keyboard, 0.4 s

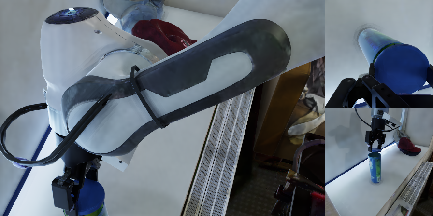R -144 609 300, -8 96 -26, -28 -27 -92, 74. Camera 848, 0 77 64, 100 0 0

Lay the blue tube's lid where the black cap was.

> d9 r1 w46 i4 l1 x40
